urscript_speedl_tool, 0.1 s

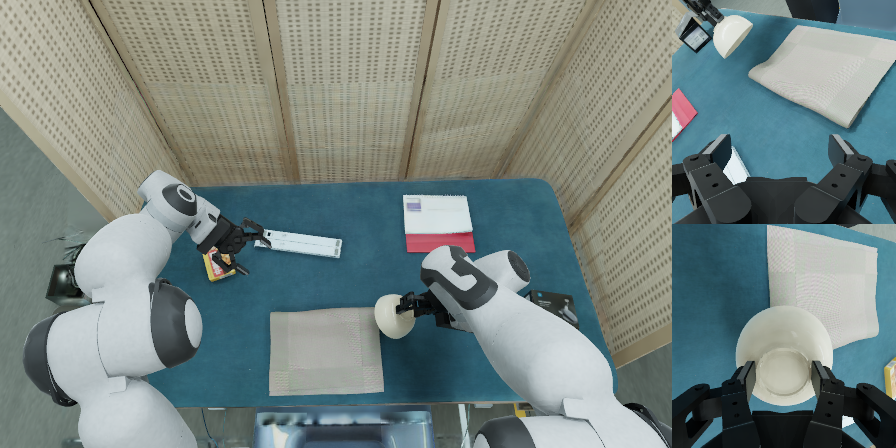R 168 1017 330, -53 85 0, -85 -53 -1, 49. L -225 982 461, 69 66 -30, -67 41 -62, 85. Camera 1170, -2 87 50, 100 2 0

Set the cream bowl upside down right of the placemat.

speedl(in_tool([0.011, -0.101, 0.009, 0.67, 0.05, -0.03]), a=5) # right
rq_move(228) # right
speedl(in_tool([-0.097, 0.062, -0.029, -0.30, -0.36, 0.12]), a=5) # left
rq_move(0) # left
